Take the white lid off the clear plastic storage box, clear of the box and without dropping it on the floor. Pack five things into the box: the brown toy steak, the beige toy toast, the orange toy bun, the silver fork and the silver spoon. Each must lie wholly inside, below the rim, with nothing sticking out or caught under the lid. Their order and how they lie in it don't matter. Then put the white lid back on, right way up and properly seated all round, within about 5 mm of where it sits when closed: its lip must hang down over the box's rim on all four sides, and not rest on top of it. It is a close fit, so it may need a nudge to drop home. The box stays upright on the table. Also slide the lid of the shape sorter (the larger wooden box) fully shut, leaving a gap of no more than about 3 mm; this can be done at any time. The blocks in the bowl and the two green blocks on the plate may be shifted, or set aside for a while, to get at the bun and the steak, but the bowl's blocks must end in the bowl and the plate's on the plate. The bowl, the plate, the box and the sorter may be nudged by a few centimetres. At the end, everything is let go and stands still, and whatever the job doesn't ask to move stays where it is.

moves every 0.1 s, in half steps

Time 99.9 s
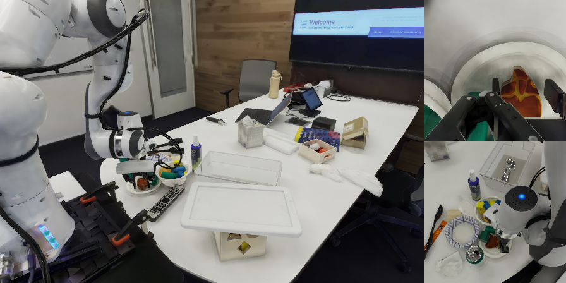C526 R421658453497600508401498486056e418492416

R497512510
R497514508
R497510506
R497506506
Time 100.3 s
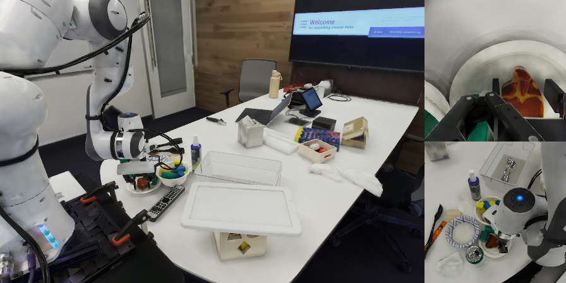C526 R421660454497600508401498486056e418494417

R497502506
R497502506
R497502506
R498504504
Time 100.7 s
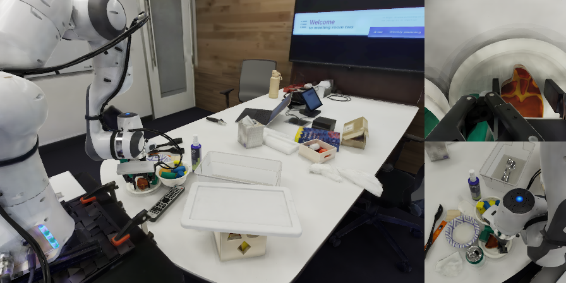C526 R421659454498600508401499485056e418494418

hold
hold
hold
hold
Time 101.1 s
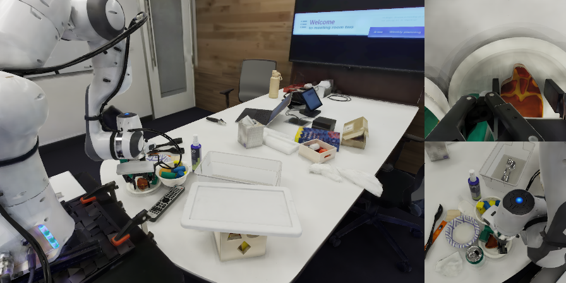C526 R421660455498600508401500484056e417494418

hold
R500502500502502502460
R500502500502502502460
R500504498500502502460
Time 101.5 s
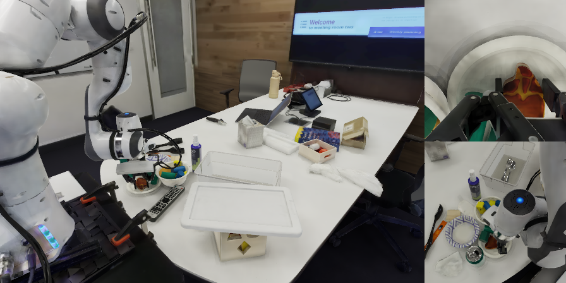C526 R421659455498600509401499484049e417494418

R502506496500502502460
R502506496500502502460
R502506496500502502460
R502506496
R502506496
R502506496
R502506496
R503498492
R501490488
R501470486
R502450482
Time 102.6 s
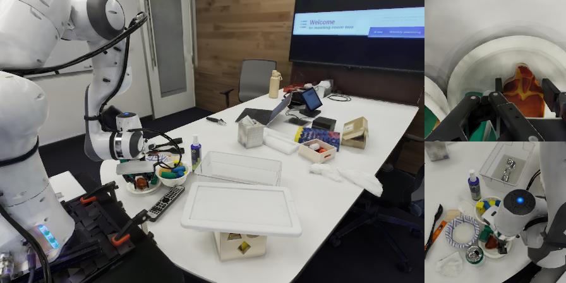C526 R421659455498600509401499484049e417494418

R500428480
R500408478
R500418478
R501434476
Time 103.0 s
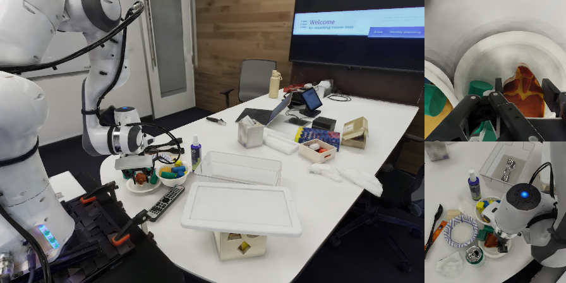C526 R421653455498599511401500484049e416489415

R499454474494502501490
R499468474494502501490
R499474476494502501490
R498476478494502501490
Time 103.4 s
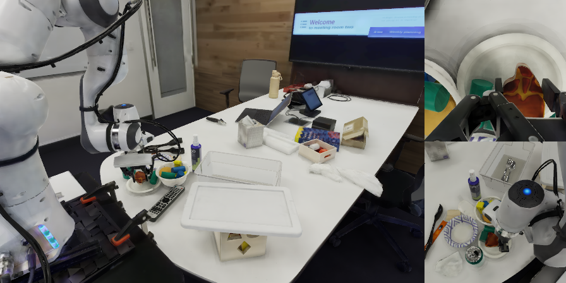C526 R421650454499599510401500485049e416485413

R500478482
R499480490
R501488494
R500496498
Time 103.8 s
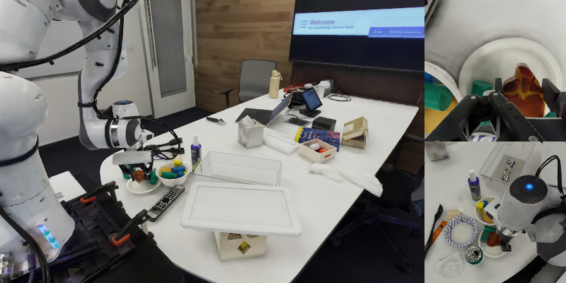C526 R421647452498600508401499486049e416482411

hold
R498506502
R498506502
R500506502
R500506502
R500506502
R500506502
R500506502
R500506502
R502506504
